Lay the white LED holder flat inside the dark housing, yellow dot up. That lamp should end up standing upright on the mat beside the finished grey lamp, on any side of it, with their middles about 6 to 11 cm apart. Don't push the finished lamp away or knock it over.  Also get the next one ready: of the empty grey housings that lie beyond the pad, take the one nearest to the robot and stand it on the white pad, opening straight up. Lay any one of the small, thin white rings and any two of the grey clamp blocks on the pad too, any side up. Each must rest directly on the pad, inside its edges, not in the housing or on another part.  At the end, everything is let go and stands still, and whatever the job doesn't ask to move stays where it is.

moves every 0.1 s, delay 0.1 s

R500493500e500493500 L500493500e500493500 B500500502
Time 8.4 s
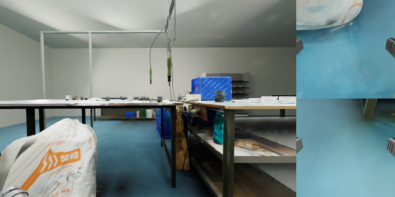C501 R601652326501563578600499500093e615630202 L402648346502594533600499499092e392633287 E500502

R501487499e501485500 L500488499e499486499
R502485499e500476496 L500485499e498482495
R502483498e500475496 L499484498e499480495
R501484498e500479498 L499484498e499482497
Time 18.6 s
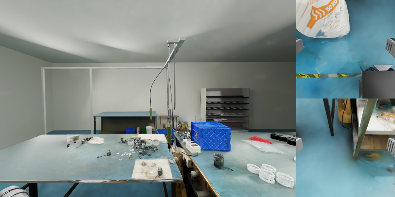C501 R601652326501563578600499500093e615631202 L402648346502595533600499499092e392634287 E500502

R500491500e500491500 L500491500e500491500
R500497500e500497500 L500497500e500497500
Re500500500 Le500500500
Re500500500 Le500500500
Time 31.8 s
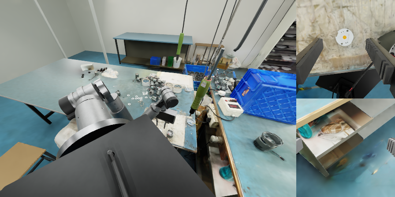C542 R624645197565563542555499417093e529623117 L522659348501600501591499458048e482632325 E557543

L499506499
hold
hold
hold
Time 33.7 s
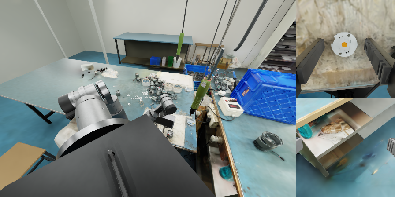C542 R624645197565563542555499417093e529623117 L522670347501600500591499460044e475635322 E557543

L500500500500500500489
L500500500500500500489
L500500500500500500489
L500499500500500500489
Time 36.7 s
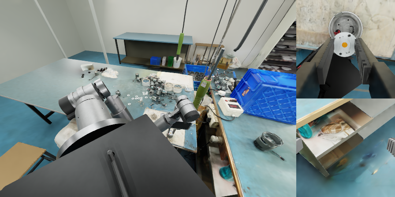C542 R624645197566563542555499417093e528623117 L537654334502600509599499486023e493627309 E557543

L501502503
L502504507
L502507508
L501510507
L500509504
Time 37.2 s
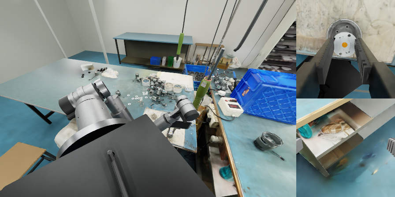C542 R624645197566563542555499416093e528623117 L538656336502600509599499486023e493628310 E557543

L500507501
L500503500
hold
hold
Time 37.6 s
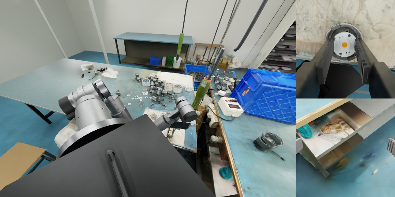C542 R624645197566563542555499416093e528623117 L538658337502600509599499486023e491629310 E557543

hold
L500500500500500500534
L500500500500500500534
L500500500500500500525
L500500500500500500511
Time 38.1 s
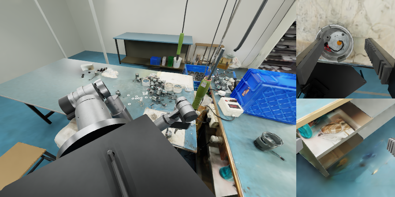C542 R624645197566563542555499416093e528623117 L538658337502600509599499486051e491629310 E557543

hold
hold
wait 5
L500496500
L500492500
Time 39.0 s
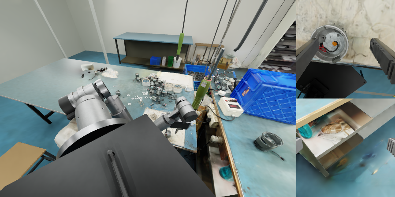C542 R624645197566563542555499416093e528623117 L538658337502600509599499486057e491629310 E557543

L496493500
L492495501
L491500502
L490504501
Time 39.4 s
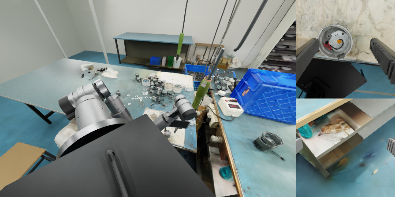C542 R624645197566563542555499416093e528623117 L536656337502600509599499486057e491629310 E557543

L494509500
L499513500e492504491
L500514500e492503491
L499513500
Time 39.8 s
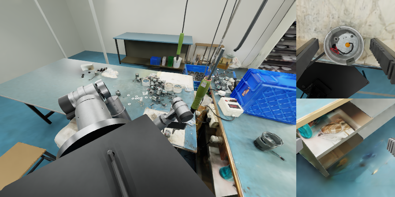C542 R624645197566563542555499416093e528623117 L534660337502600509599499486057e488630309 E557543

L499511500
L500508500
L500504500500500500493
L500501500500500500493
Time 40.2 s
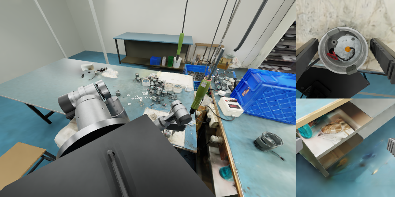C542 R624645197566563542555499416093e528623117 L534665337502600509599499486056e485632308 E557543

L500500500500500500486
L500499500500500500486
L500499500500500500486
L500500500500500500486
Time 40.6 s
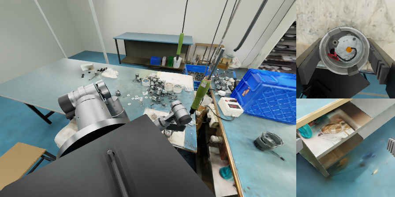C542 R624645197566563542555499416093e528623117 L534665337502600509599499486043e485632308 E557543

L500500500500500500493
L500500500500500500493
L500500500500500500493
hold
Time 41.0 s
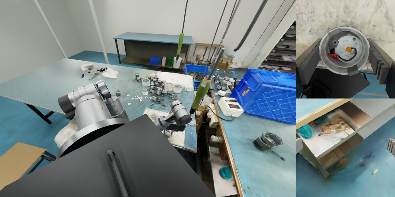C542 R624645197566563542555499416093e528623117 L534665337502600509599499486043e485632308 E557543

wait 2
L500495500
L499490501
L494481506
L488474511500501500490
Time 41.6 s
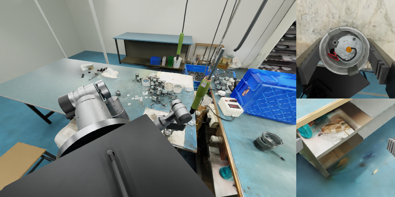C542 R624645197566563542555499416093e528623117 L533662338502600509599500486043e486631309 E557543

L475478523500503499490
L464485533500504499490
L458493539500503500490
L456498541500503501490e481506526
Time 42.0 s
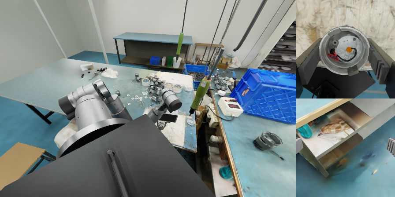C542 R624645197566563542555499416093e528623117 L520654349503600508598499481043e485632318 E557543

L454499541501504500490e478505525
L454500541501504500490
L454500541500504500490
L454499541500504500490
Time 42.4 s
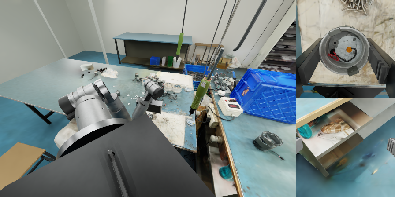C542 R624645197566563542555499416093e529623117 L501654366503600509597499475043e474634330 E557543

L454499541500504500490
L454500541500503500490
L454500542501503500490
L453499542501504501490
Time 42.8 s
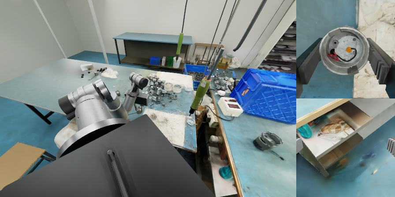C542 R624645197566563542555499416093e529623117 L480654384504600508595499469043e460633342 E557543

L453499541500504501490e469490523
L454499541500503500490
L455499541500503500490
L453499542500504500490
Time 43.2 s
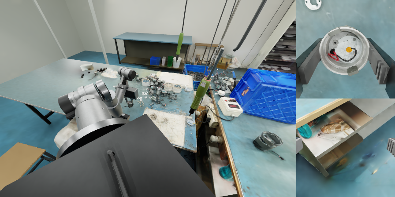C542 R624645197566563542555499416093e529623117 L460654401504600508593499463043e446629352 E557543

L454499541501504500490
L454498541501504500490
L459506536500503500490
L463512532500503500490
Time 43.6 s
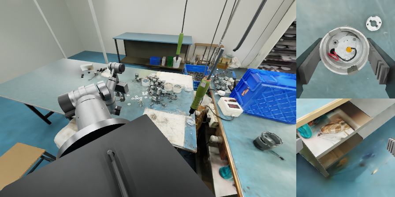C542 R624645197566563542555499416093e529623117 L440655419505600508590499457043e433622360 E557543

L476519521
L487524511
L494519504
L498511501
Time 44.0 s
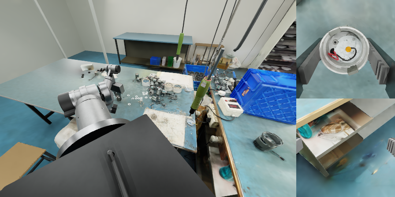C542 R624645197566563542555499416093e529623117 L431663427505600508589499455043e427619361 E557543

L500508501
L500507500
L500503500500501500516
L500502500500501500516
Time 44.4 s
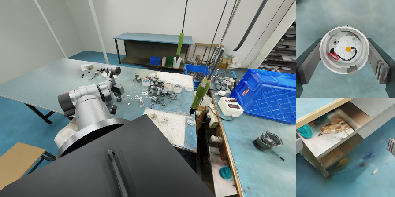C542 R624645197566563542555499416093e529623117 L431666427505600508589499455046e427620360 E557543

L500500500500500500509
hold
hold
hold
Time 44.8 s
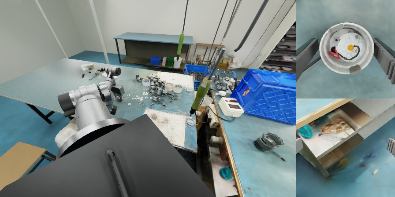C542 R624645197566563542555499416093e529623117 L431667427505600508589499455058e427620359 E557543

hold
hold
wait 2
L500496500
L500491500
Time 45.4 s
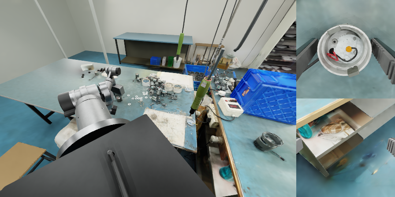C542 R624645197566563542555499416093e529623117 L431667427505600508589499454058e427620360 E557543

L500482500
L500474500
L510475496499501501500
L519478492
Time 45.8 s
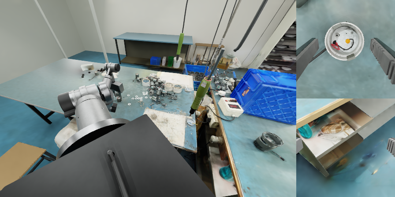C542 R624645197566563542555499416093e529623117 L431659427504600507589500454058e428618362 E557543

L534488485498502501493
L546497479496504502493
L545508479496504502487
L539517482497503502489
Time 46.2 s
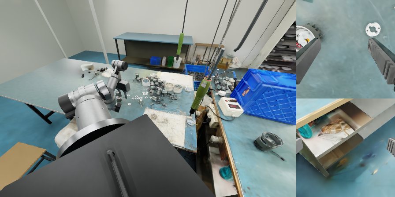C542 R624645197566563542555499416093e528623117 L447655420502600503587500451050e434619364 E557543

L525523488498502501493
L513527494
L506520497
L502512499
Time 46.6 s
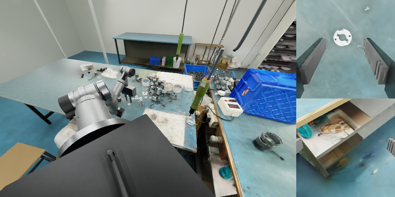C542 R624645197566563542555499416093e529623117 L457664415501600501586499449041e439623360 E557543

L500506500
hold
hold
hold
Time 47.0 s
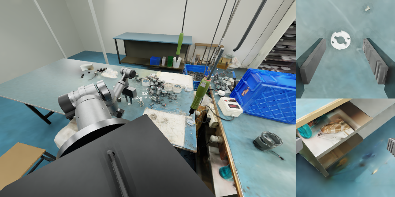C542 R624645197566563542555499416093e529623117 L457666415501600501586500449041e439624359 E557543

L498503500
L497505501
L497508501
L498509501
L499507500
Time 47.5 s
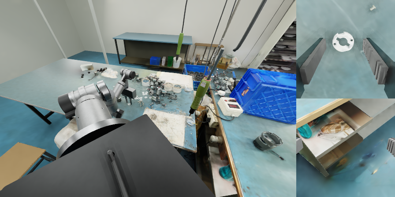C542 R624645197566563542555499416093e528623117 L456669416501600501586500449041e438624358 E557543

L499504500
L499504500
L500504500
hold
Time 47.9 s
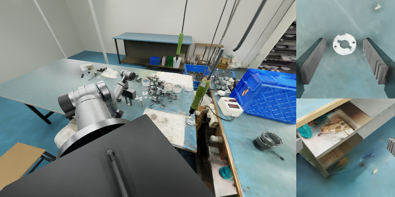C542 R624645197566563542555499416093e528623117 L456671416501600501586500449041e438625357 E557543

hold
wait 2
L500500500499501500495
L500500500499501500495
L500500500500500500489
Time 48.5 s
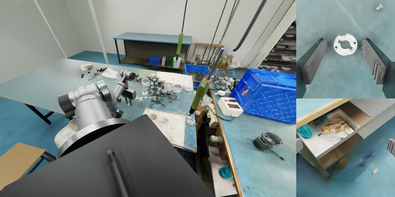C542 R624645197566563542555499416093e528623117 L455671416501600500586500449039e438625357 E557543

L500500500500500500489
L500500500500500500489
L500500500500500500489
L500500500500500500489
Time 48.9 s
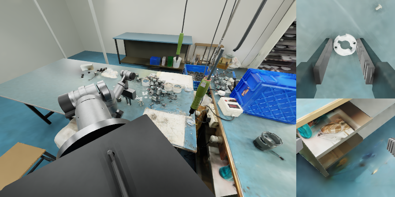C542 R624645197566563542555499416093e528623117 L456671416501600501586500448025e438625357 E557543

L500500500500500500489
L500500500500500500489
L500500500500500500495
L500500500500500500495
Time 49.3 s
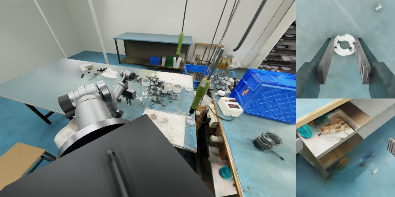C542 R624645197566563542555499416093e528623117 L456671416501600501586499448023e438625357 E557543

L500500500500500500495
L500500500500500500505
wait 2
L500495499
L501490499
L506482495
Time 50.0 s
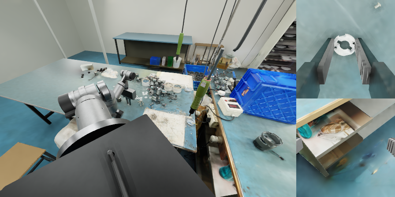C542 R624645197566563542555499416093e529623117 L456670416501600500586499448023e438625357 E557543

L511475491500501500500
L523479479500503500500
L534485469500503500500
L541493464500504500500
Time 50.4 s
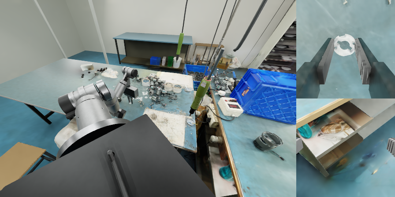C542 R624645197566563542555499416093e528623117 L463661409501600500584500446023e443625358 E557543

L544498461500504500500
L544500460500504500500
L544500460500505500500
L544500460500505500500
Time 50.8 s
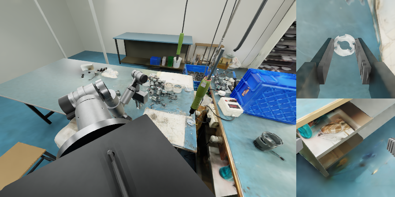C542 R624645197566563542555499416093e528623117 L482660392500600500581500441023e455630351 E557543

L544500460500504500500
L544500460500504500500
L545500459500505499500e524502485
L545499460500505499500e524500485
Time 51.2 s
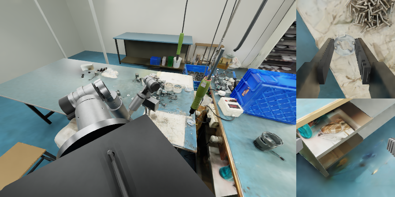C542 R624645197566563542555499416093e528623117 L502660375500600501577500436023e468632342 E557543

L544499460500505500500
L544500460500504500500
L544500460499504500500
L541503463499504500500
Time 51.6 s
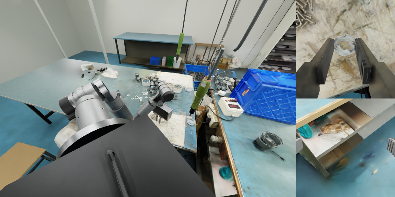C542 R624645197566563542555499416093e528623117 L521660357500600500573500431023e479631334 E557543

L537507467500504500500
L525514478
L515519487
L506516494
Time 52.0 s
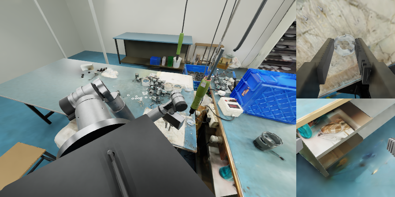C542 R624645197566563542555499416093e528623117 L535664346501600500570500428023e485630327 E557543

L501510498
L500507500
L500506500
L500503500500501500515
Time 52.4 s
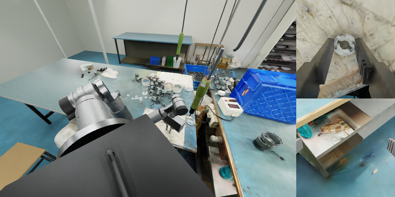C542 R624645197566563542555499416093e528623117 L536669344501600500570499428023e484631326 E557543

L499501500500501500515
L500500501500500500507
hold
hold
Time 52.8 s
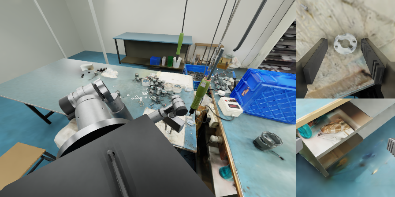C542 R624645197566563542555499416093e528623117 L536669344500600500569500428037e483632326 E557543

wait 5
L500495500
L499491500
L498482507501500499500
L496475513502500498500
L491477528503500496505
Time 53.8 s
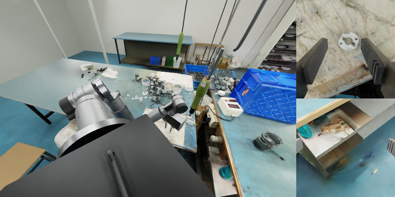C542 R624645197566563542555499416093e528623117 L535664346501600501569500428037e484630328 E557543

L487481542505500495505
L484485551506499495508
L482489556506499494506
L482491557506500493507
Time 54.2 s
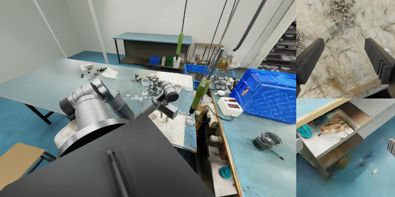C542 R624645197566563542555499416093e528623117 L529656365509599508569500428046e480629339 E557543

L481491556506500494505
L481491556506500494507
L481490556506500494505
L482491553506499494506
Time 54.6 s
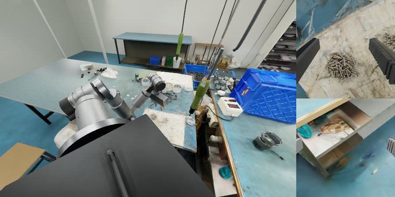C542 R624645197566563542555499416093e528623117 L521652390519597517569499428056e469628350 E557543

L484491551506499494505
L486493541504500496505
L489495532503500497500
L493496521503499497500
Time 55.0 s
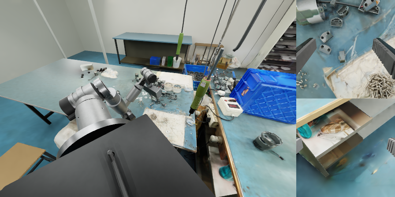C542 R624645197566563542555499416093e528623117 L514649410526594524569500428063e460626357 E557543

L496498512
L498499506
hold
hold
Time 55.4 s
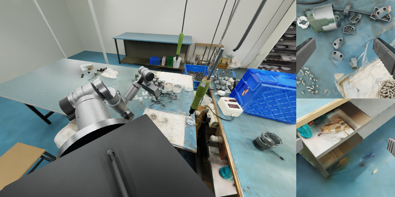C542 R624645197566563542555499416093e528623117 L513648414527593526570500428064e458625359 E557543

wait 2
L499503497498500502500
L498506495496499504500
L497513490492498507495
L496519486488496511495
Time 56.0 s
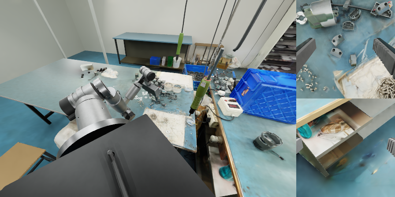C542 R624645197566563542555499416093e528623117 L512650413523595522570500429063e460624360 E557543

L495521484487496513489
L495523483486496514489
L497523488490497509489
L499521494495498505489
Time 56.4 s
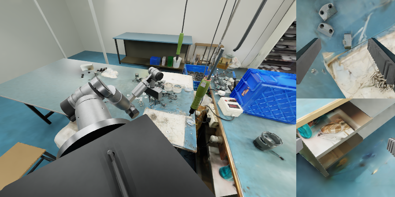C542 R624645197566563542555499416093e528623117 L510660406504600504575500433050e466621362 E557543

L499519497498499502489
L500516499500500500489
L500512500500500500489
L500508500500500500489
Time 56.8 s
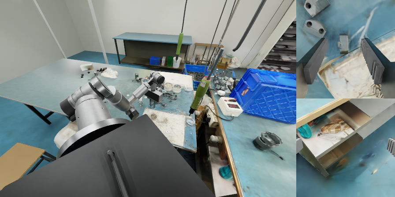C542 R624645197566563542555499416093e528623117 L510667405501600501575500434035e466622361 E557543

L500504500500500500489
L500501500500500500489
L500500500500500500489
L500500500500500500489
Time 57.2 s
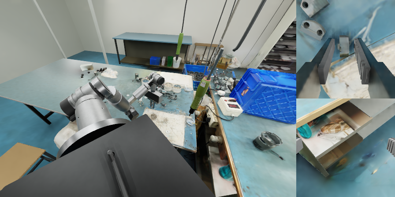C542 R624645197566563542555499416093e528623117 L510669405501600500576500434020e466622360 E557543

L500500500500500500491
L500500500500500500493
L500500500500500500494
L500500500500500500495
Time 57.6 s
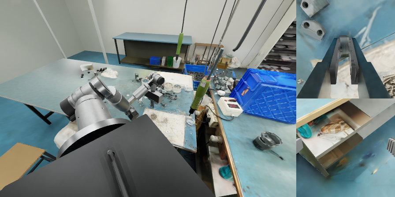C542 R624645197566563542555499416093e528623117 L510669405501600500576500434010e466622360 E557543

L500500500500500500495
L500500500500500500495
L500500500500500500505
hold
hold
